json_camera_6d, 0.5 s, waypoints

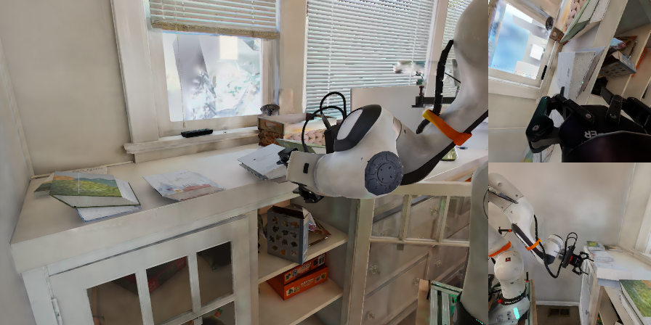R 119 37 764, -29 6 96, 50 86 10, 86. Camera 277, -3 -96 -27
{"arm": {"position": [0.119, 0.037, 0.764], "rotation": [0.818, -0.504, 0.279, 0.496, 0.862, 0.101], "gripper": 0.086}}

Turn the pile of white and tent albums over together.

{"arm": {"position": [0.121, 0.038, 0.766], "rotation": [0.871, -0.398, 0.288, 0.390, 0.917, 0.088], "gripper": 0.087}}
